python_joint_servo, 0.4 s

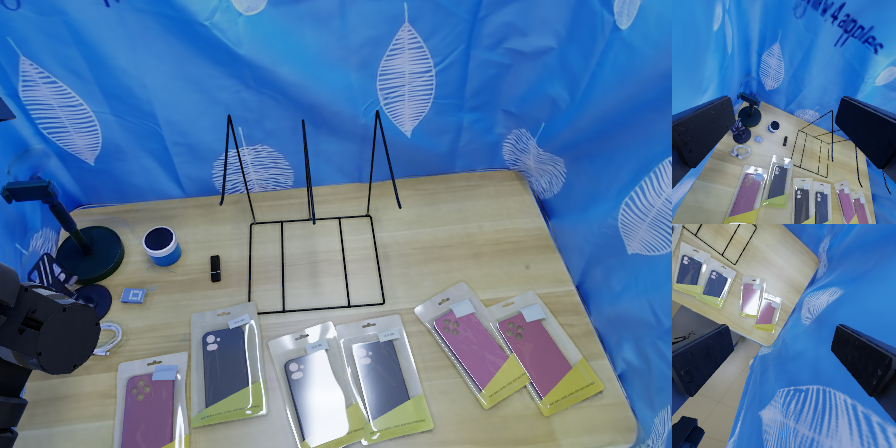R joints 17 106 132 -78 -78 137 -96, 386 -393 502, 29 1 -96, 60 -78 17, 86. L joints -16 107 69 85 -139 127 -2, 470 389 491, 79 8 -61, 36 -87 35, 86. Camera 78 4 867, 58 -1 -81, -1 -100 0
right.servo_j([0.298, 1.850, 2.311, -1.362, -1.354, 2.388, -1.668])
right.gripper.move(0.086)
left.servo_j([-0.282, 1.861, 1.199, 1.477, -2.424, 2.225, -0.032])
left.gripper.move(0.086)

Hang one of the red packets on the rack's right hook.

left.servo_j([0.097, 1.914, 1.584, 1.449, -2.588, 1.933, -0.240])
